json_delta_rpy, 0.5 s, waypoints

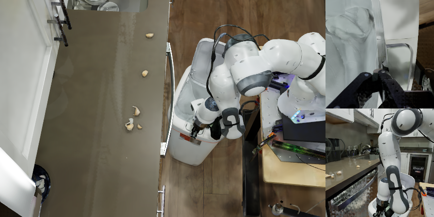R 419 66 -353, 16 -7 -99, 32 95 -1, 41. Camera 525 849 1403, 3 -45 -89, -100 -8 1

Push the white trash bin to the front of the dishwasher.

{"arm": {"position": {"x": -44.3, "y": 74.2, "z": -3.4}, "rotation": {"roll": 1.0, "pitch": 1.6, "yaw": 11.4}, "grip": 0.02}}
